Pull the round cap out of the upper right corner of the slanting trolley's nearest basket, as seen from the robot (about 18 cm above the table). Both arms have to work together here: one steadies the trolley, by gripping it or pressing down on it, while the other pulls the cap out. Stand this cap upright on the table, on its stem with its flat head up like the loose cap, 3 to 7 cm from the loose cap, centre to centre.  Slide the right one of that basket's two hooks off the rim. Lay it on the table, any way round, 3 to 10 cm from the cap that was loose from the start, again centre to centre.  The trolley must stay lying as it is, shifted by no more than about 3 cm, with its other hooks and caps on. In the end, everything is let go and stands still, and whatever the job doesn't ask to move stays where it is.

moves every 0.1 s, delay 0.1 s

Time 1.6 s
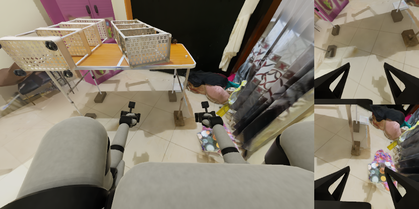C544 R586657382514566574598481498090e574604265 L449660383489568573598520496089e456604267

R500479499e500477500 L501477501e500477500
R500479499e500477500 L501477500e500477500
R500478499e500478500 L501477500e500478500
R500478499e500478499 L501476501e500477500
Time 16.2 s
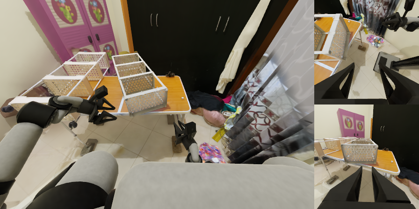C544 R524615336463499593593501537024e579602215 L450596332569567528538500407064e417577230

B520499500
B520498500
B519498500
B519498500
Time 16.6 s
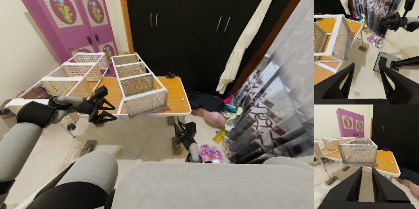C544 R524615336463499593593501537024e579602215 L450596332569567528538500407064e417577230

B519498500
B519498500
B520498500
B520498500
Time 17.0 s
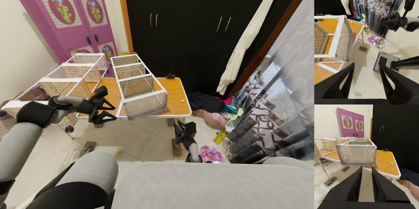C544 R524615336463499593593501537024e579602215 L450596332569567528538500407064e417577230

B520498500
B519498500
B519498500
B519498500
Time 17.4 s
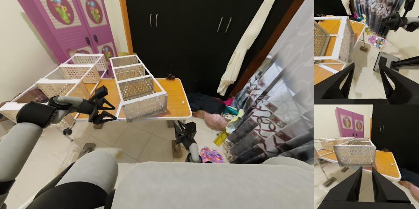C544 R524615336463499593593501537024e579602215 L450596332569567528538500407064e417577230

B519498500
B519498500
B519498500
B519498500
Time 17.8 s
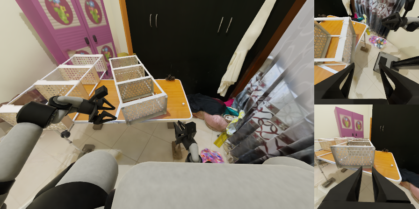C544 R524615336463499593593501537024e579602215 L450596332569567528538500407064e417577230

B519498500
B520498500
B520498500
B520498500
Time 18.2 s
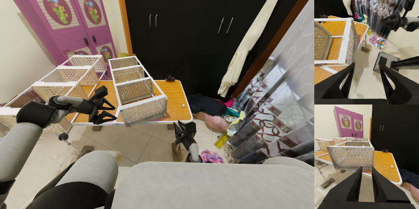C544 R524615336463499593593501537024e579602215 L450596332569567528538500407064e417577230

B519498500
B519498500
B519498500
B519499500
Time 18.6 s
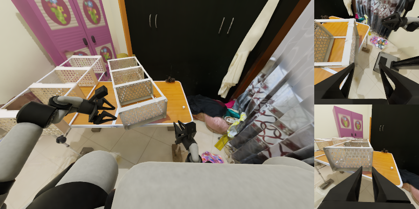C544 R524615336463499593593500537024e579602215 L450596332569567528538500407064e417577230

B520499501
B519499500
B519498500
B519498500
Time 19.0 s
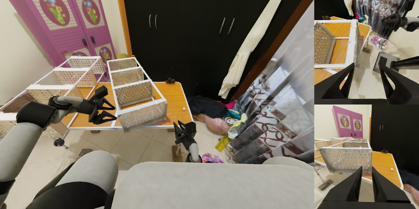C544 R524615336463499593593500537024e579602215 L450596332569567528538500407064e417577230

B519498500
B520498500
B520498500
B520498500
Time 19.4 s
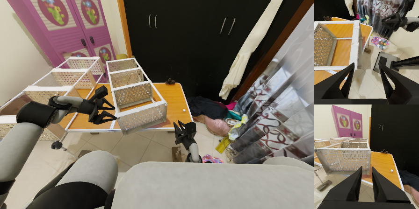C544 R524615336463499593593500537024e579602215 L450596332569567528538500407064e417577230

B519498500
B519498500
B519498500
B519498500
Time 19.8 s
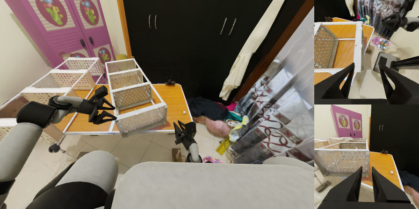C544 R524615336463499593593500537024e579602215 L450596332569567528538500407064e417577230

B520498500
B520498501
B520498500
B519498500
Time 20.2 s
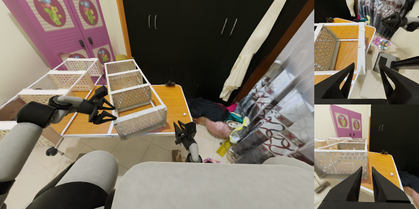C544 R524615336463499593593500537024e579602215 L450596332569567528538500407064e417577230

B514499500
B509499500
hold
hold
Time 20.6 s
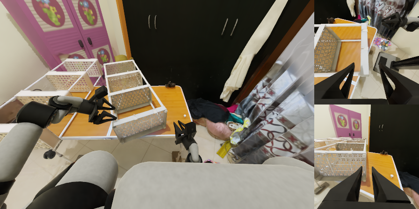C544 R524615336463499593593500537024e579602215 L450596332569567528538500407064e417577230

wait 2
R490502510500499500500 L503512504499500503500
R480505520500498500500 L506526508498499505500
R480503527 L507534508497499507500
R487500528 L505531507497500507500
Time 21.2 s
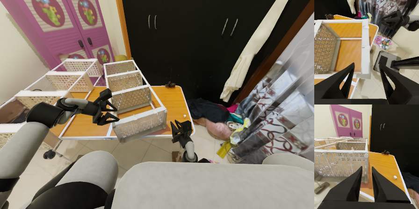C544 R520618340461500592592500539024e577605219 L452602334566570528539500408064e416576231

R492499518 L503519504498500505500
R493498512e483505505 L503515502499500504500
R493499510e483504502 L501516503500500504500
R495501510 L503519501498500503500
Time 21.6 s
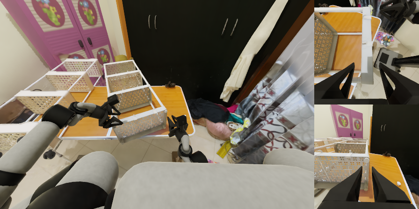C544 R517617347461498592592500539024e572608225 L453611336562574526539500408064e414574234

R497502508 L502513502499500503500
R498500506 L499506502
R498497506 L498505502
R497499506e489501501 L498506502
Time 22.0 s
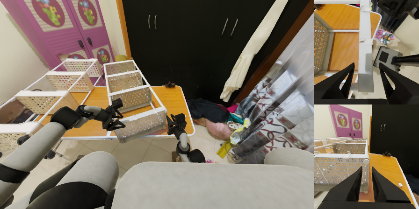C544 R516618349461499592592500539024e569609227 L455617336560576524539499408064e413573235

R496499506e487502501 L499507501
R498499506 L498505501
R498503504 L498503501
R498503505
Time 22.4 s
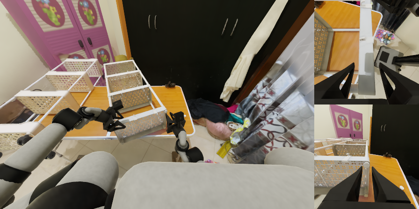C544 R515617352461498592592500539024e566609228 L454619336560576525539499408064e413573235

R498500505 L499500501500500501460
R498498505 L499500501500500501460
R498499503 L499500501500500501471
R499500502 L499499500500500500488
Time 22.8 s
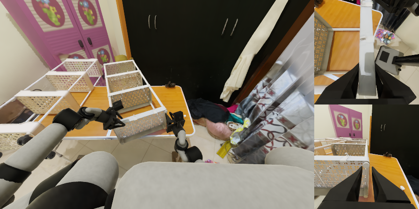C544 R514618353461498592592500539024e565610229 L454619336559577525539499408035e412573235

L499499500500500500488
L500499500500500500488
hold
hold
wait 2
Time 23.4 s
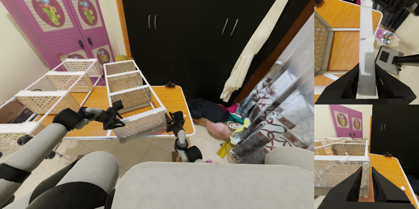C544 R514618353461499592592500539024e565610229 L454619336559577525539499408035e412573235

hold
R498498502
R497497505
R498497505
R497497505
R495498504
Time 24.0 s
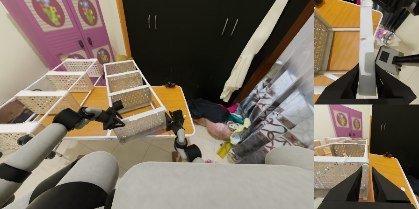C544 R514618355461499592592500539024e564610231 L454619336559577525539499408035e412573235

R496497503
R497497501
R498497501e494499498
R498497501e494499498
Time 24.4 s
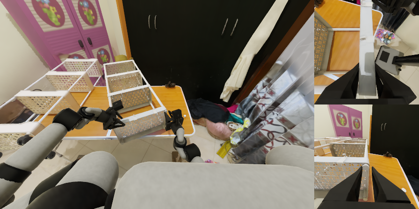C544 R513618356461499592592500539024e563610232 L454619336559577525539499408035e412573235

R499496500
R500496499 L501498500
R500497499
hold
R500498500
R500498500
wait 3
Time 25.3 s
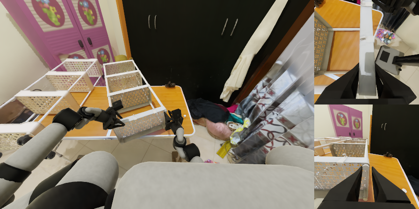C544 R513618356461499592592500539024e562611231 L454619336559577525539500408035e412573236

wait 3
R499498500
R498498500
R498498500
R498498500
hold
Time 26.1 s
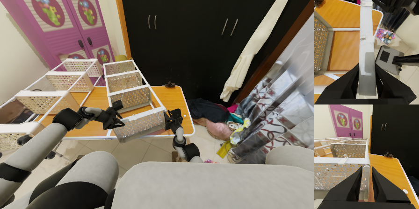C544 R512617356461499592592500539024e562611231 L454619336559577525539500408035e412573236

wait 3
R500499500500500500483
R500499500500500500483
R500499500500500500491
R500499500500500500491
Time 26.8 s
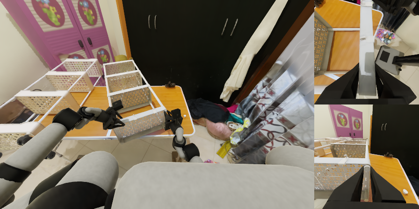C544 R512617356461499592592500539017e562611231 L454619336559577525539500408035e412573236

R500499500500500500491
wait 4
R502499496
R503499493
R503499493
R503499493
R504499493
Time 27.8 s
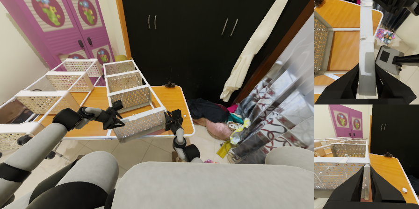C544 R513617355461499592592501539017e562610229 L454619336559577525539500408035e412573236

R504499491
R504499491
R504500491
R504500495
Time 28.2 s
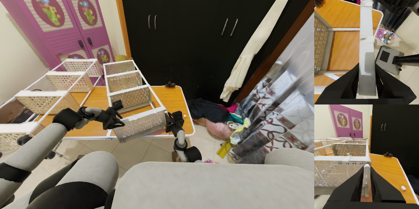C544 R513617352461499592592501539017e563610228 L454619336559577525539500408035e412573236

R503500497
R502499499
R502499499
R502499499
R502499499
hold
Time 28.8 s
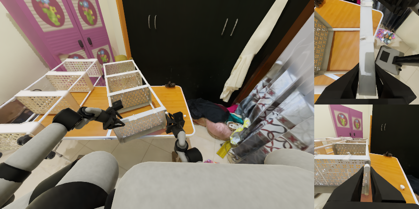C544 R514617351461499592592500539017e564610227 L454619336559577525539500408035e412573236

hold
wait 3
R511501504492500496490
R522504508485500493490
R528504510482500491490
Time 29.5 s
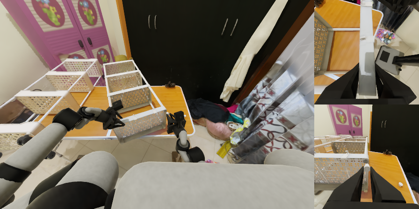C544 R517619352462507592592501539017e565609227 L454619336559577525539500408035e412573236

R526505511482499492490
R525505512482499492490
R525506513483500491490e518497530
R523507513483499491490e518496534
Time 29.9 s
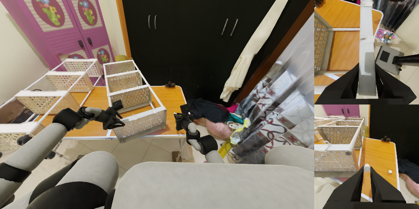C544 R528623355463536586592502539017e570609232 L454619336559577525539500408035e412573236

R526508515483500491490
R524510515483500491490
R521512514482500492490
R521515515481500492490
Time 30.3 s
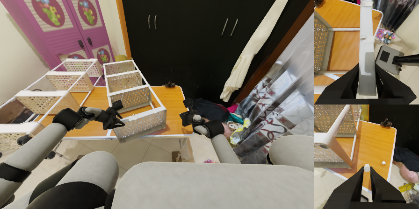C544 R538629359469561573592500539017e576608245 L454619336559577525539500408035e412573236

R520514516482500492490
R517515516483500492490
R517516515482500492490
R514517514482500492490e505476547
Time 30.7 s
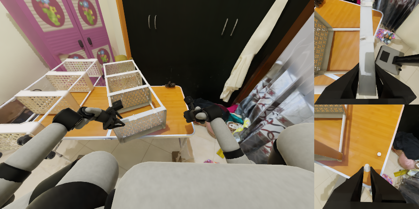C544 R547638363478581554592500538017e578603261 L454619336559577525539500408035e412573236

R510517514482499492490
R506508510490499494490
R505506510491500495490
R503511507489500495490
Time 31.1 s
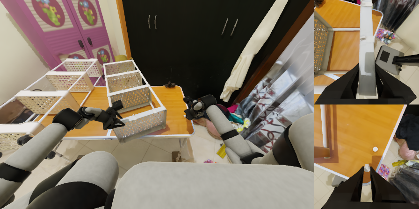C544 R551645367485592536592500538017e580595276 L454619336559577525539500408035e412573236

R504513508488500495490
R502502508494499496490
R500501507496499496490
R499505504494500496490
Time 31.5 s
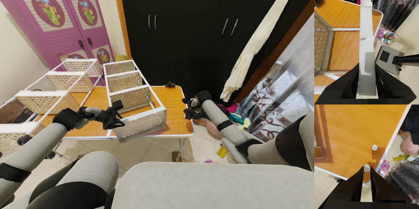C544 R553650369489597524592501538017e578589285 L454619336559577525539500408035e412573236

R500506504494500497490e495481519
R499502505495499497490e497481518
R500501506496499497490
R502502506496500497490
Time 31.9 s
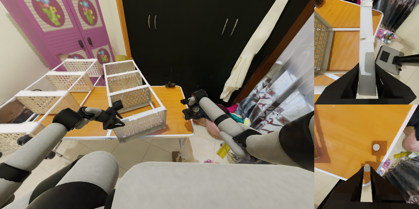C544 R553654369492599515592501538017e576584290 L454619336559577525539500408035e412573236

R498503505496499497490
R498500504498499497490
R498496504
R498496503e501492504
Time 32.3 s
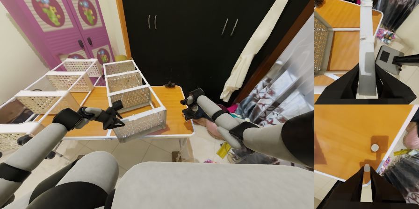C544 R553656370494599510593501538017e574580295 L454619336559577525539500408035e412573236

R499496503e501493504
R500496503
R502498501
hold
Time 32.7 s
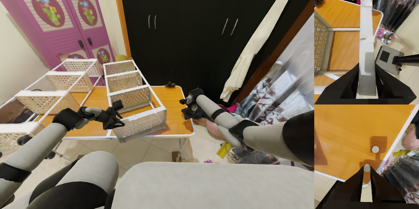C544 R553655371495599511592500539017e573579295 L454619336559577525539500408035e412573236

hold
hold
hold
hold
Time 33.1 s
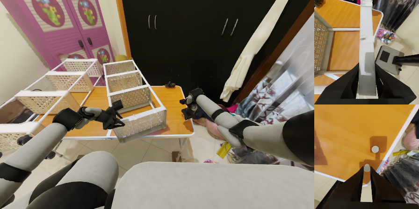C544 R553655371496599511592500539017e573579295 L454619336559577525539500408035e412573236

hold
R500503500
R500507500
R500509500
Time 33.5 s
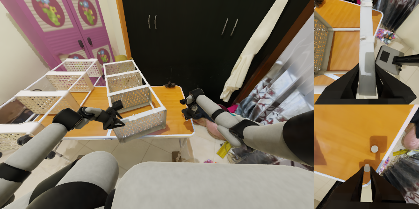C544 R554656370496599510592500538017e573579295 L454619336559577525539500408035e412573236

R497507500
R497505500
R497506500
R497508499e499494503
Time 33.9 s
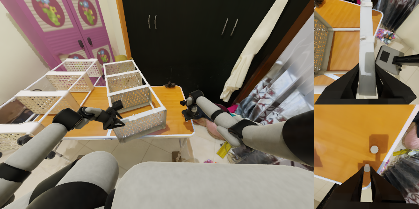C544 R554659371496599511593500538017e573579296 L454619336559577525539500408035e412573236

R497506499e500493503
R498501500
hold
hold
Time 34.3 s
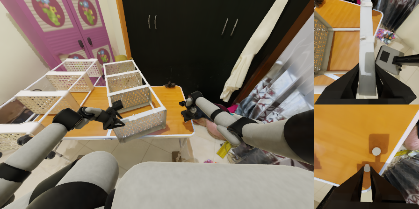C544 R553660371496599511592500539017e572578297 L454619336559577525539500408035e412573236

hold
hold
R500501499500500501514
R500500500500500501512
R500500499500500500509
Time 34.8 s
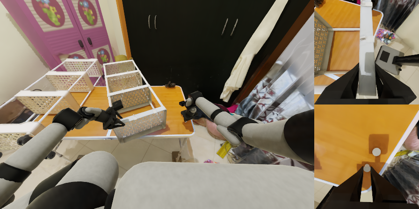C544 R553660371495599511592500539023e572578297 L454619336559577525539500408035e412573236

hold
hold
hold
R500481500507500503500
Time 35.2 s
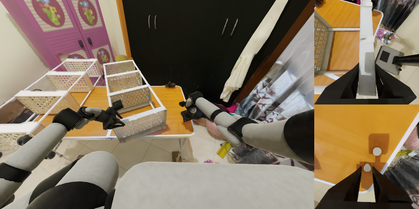C544 R553661371495599511592500539028e573579295 L454619336559577525539500408035e412573236

R500463500515500507500
R503454497518501508500
R509457493517501506500
R500456492517500507500
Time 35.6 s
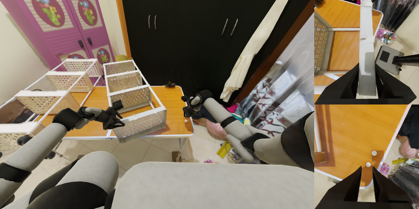C544 R551645372486594532592500539028e583586285 L454619336559577525539500408035e412573236

R495452494518500508500
R489450494518501508500
R483451492518501508500
R473454489518500509500
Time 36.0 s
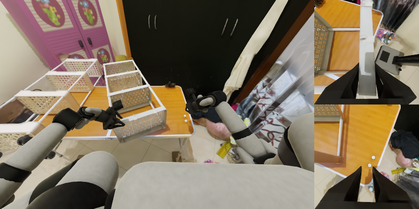C544 R547623369476579557592500539028e587594271 L454619336559577525539500408035e412573236

R469457488519500509500
R468468487516500507500e480521474
R469478487513501506500e477519476
R467482487512500507500
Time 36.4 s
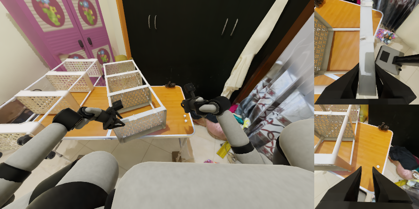C544 R537611365470563571592499539028e584600262 L454619336559577525539500408035e412573236

R481486494508501504500
R483489494508501503500e484509485
R477488493512502504500e480511479
R462489485512499507500
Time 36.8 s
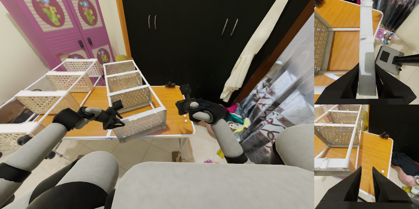C544 R527607362467552579592499539028e578605256 L454619336559577525539500408035e412573236

R479493491507500504500
R483493494507502502500e484505486
R477493492509502502500e479506483
R464496485507499506500
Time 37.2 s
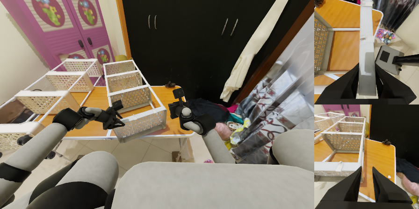C544 R516605357465540585592499539028e573607249 L454619336559577525539500408035e412573236

R480498492505501503500
R486500496502502500500
R485499496e475504490
R484498496e472504487
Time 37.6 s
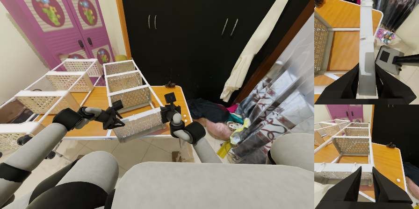C544 R506605353463534586592500540028e568609245 L454619336559577525539500408035e412573236

R488500496
R489501496
R493499498
R497498500e489500495 Le500499499
